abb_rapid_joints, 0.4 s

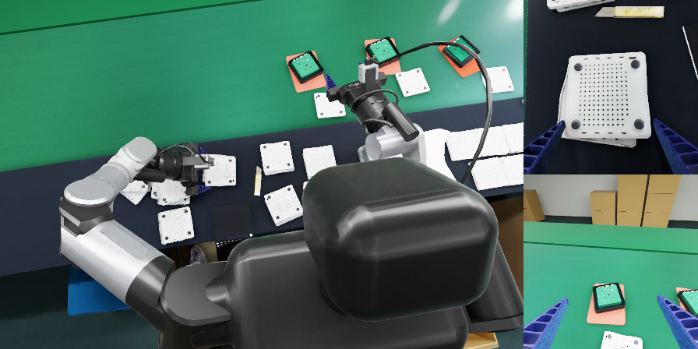R joints -10 -11 -3 -117 -18 45 -96, 535 -222 248, 95 15 -27, 16 -99 2, 103. L joints -63 63 -99 -67 -26 -42 33, 358 233 27, -1 -60 -80, -99 13 -8, 103. Camera 74 106 1022, 24 -5 -97, -17 -99 1
T_ROB_R: MoveAbsJ [-10.1,-10.9,-3.5,-117.0,-17.5,44.9,-95.9], vmax, fine, tool0;
T_ROB_R: g_MoveTo 103.4;
T_ROB_L: MoveAbsJ [-63.0,63.3,-99.1,-67.3,-26.0,-42.0,32.7], vmax, fine, tool0;
T_ROB_L: g_MoveTo 103.4;

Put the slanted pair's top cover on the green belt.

T_ROB_L: MoveAbsJ [-64.1,57.8,-99.2,-57.5,-26.0,-49.5,32.8], vmax, fine, tool0;
